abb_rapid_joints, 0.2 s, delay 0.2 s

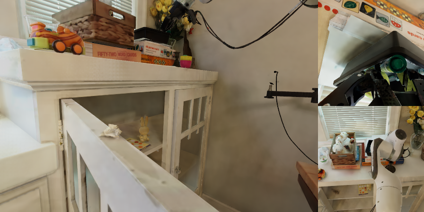R joints -36 37 12 -51 12 119 -43, 776 -350 162, 58 5 -81, -20 98 -9, 31. Camera 383 491 -33, 40 -89 -19, -91 -42 5
MoveAbsJ [-35.8,36.9,12.4,-50.7,11.8,118.6,-43.2], vmax, fine, tool0;
g_MoveTo 30.8;

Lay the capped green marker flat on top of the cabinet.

MoveAbsJ [-36.6,36.5,13.5,-52.3,13.5,120.9,-45.4], vmax, fine, tool0;
g_MoveTo 31.3;
